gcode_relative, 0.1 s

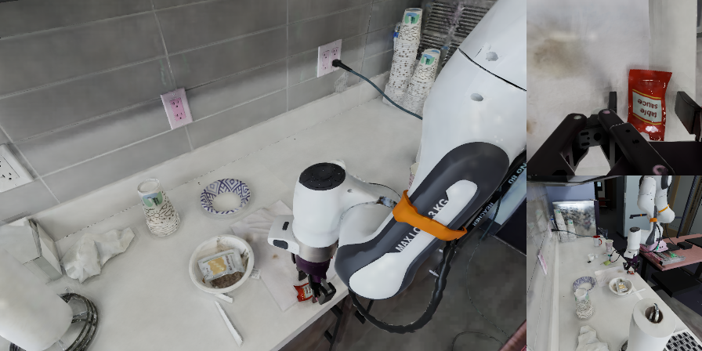R 403 286 15, 0 1 -100, -99 10 0, 57. Camera 163 513 648, 66 -36 -66, -52 -85 -6

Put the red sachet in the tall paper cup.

G91 G1 X0.2 Y0.3 Z-2.0 A0.0 B0.0 C0.0 S57.1
